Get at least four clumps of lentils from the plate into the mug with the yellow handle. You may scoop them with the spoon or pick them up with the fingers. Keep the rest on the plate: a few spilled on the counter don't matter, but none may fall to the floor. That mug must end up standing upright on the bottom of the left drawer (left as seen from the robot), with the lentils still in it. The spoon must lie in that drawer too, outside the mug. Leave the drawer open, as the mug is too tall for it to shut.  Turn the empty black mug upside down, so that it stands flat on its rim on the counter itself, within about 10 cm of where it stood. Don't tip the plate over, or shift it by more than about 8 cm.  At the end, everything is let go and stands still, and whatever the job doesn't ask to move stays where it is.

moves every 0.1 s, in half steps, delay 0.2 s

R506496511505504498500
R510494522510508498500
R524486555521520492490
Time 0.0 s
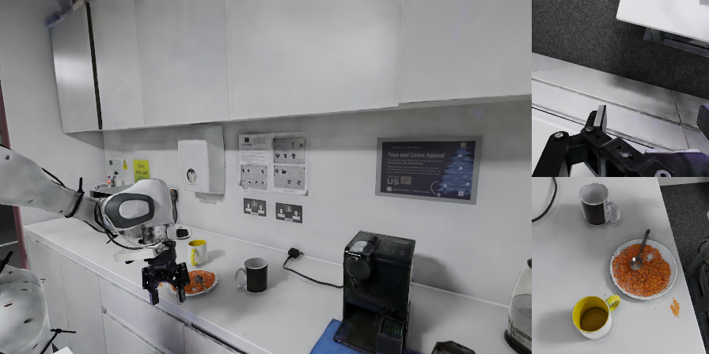C508 R429612413516596476409524534088e329516355

R536480582534530489490
R550472613545542483483
R559468632552550482491
R566470646556554479484
R568474651555554476491
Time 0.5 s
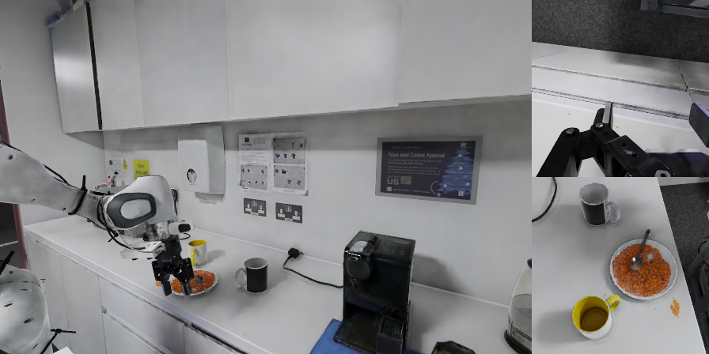C508 R434610424521597491417523551072e331515357

R567482653554554474486
R568488651553554471493
R568500640548550471490
R571512629543548473495
R571530605532540477494
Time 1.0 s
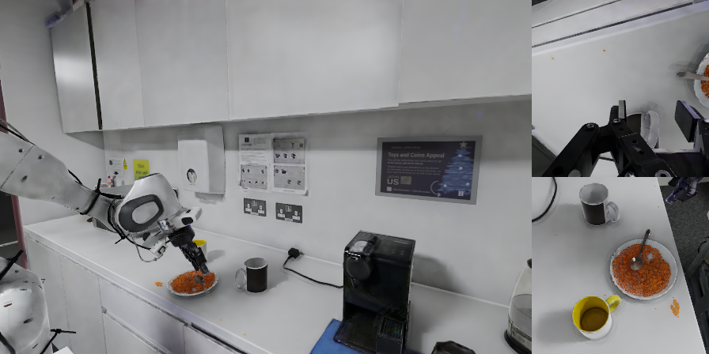C508 R446605451540590516442512580052e337511366

R570542588526534481500
R564550566518526489500
R558552550514520493500
R547540537510512498500
R536528527507508499500
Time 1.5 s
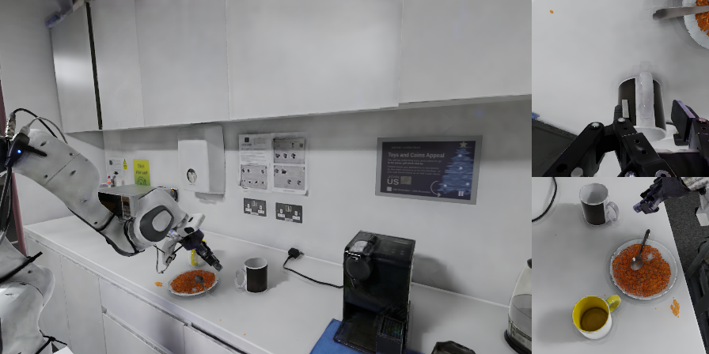C508 R455611467556580520462503593046e345507387

R525512522504504500500
R517502516
R511494514
R508492510
R507492508
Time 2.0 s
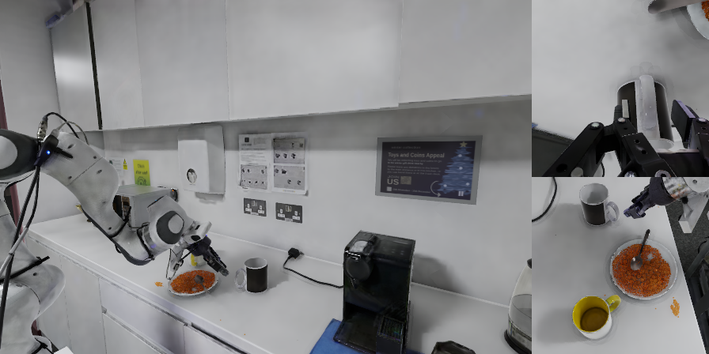C508 R460616470557580520466500594046e352507395

R506494507
R505496504
R503498503
hold
hold
